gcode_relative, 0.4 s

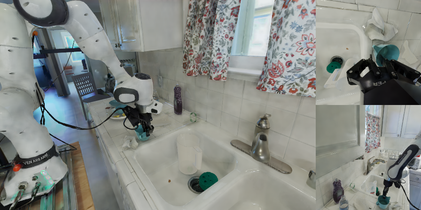R 474 0 57, 5 20 -98, 3 98 20, 32. Camera 171 -684 532, 46 80 -39, 85 -52 -8

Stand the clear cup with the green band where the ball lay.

G91 G1 X58.0 Y-2.1 Z25.8 A-2.7 B-7.6 C-1.9 S84.4
